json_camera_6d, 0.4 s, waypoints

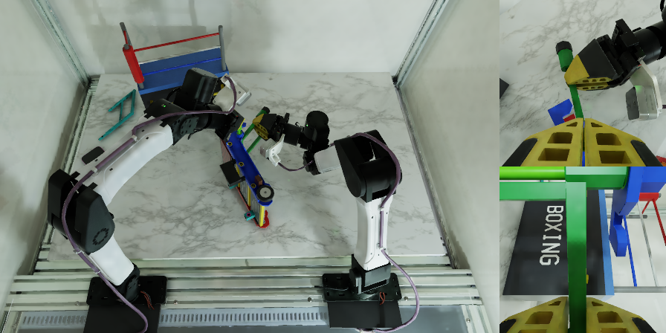R 19 -126 997, -93 -31 19, -1 -50 -86, 10. L -29 -124 880, 59 -8 81, 65 64 -41, 0. Camera 946, 1 -50 -87
{"right": {"position": [0.019, -0.126, 0.997], "rotation": [-0.367, 0.805, -0.466, -0.009, -0.504, -0.864], "gripper": 0.010}, "left": {"position": [-0.029, -0.124, 0.880], "rotation": [0.485, -0.763, -0.427, 0.650, 0.641, -0.409], "gripper": 0.000}}

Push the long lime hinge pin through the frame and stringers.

{"right": {"position": [0.019, -0.126, 0.997], "rotation": [-0.367, 0.805, -0.467, -0.009, -0.505, -0.863], "gripper": 0.000}, "left": {"position": [-0.030, -0.116, 0.895], "rotation": [0.479, -0.760, -0.439, 0.649, 0.643, -0.406], "gripper": 0.000}}
